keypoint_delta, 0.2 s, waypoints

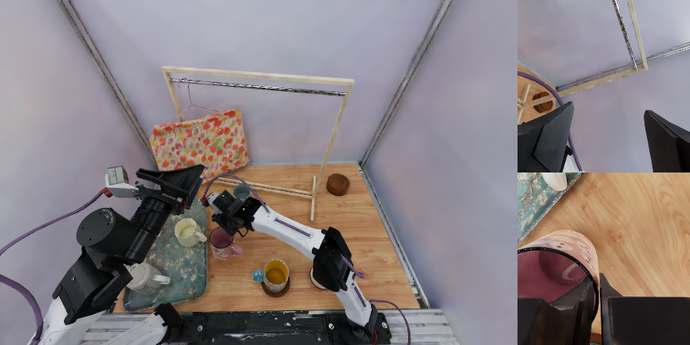R -140 727 347, -50 82 28, 55 5 83, 6. L -153 347 296, 28 -12 95, 33 -92 -22, 70. Camera 873, -2 75 66, 100 3 0

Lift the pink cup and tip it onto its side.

R523474521460470478452480465 L500500500499504501501496499
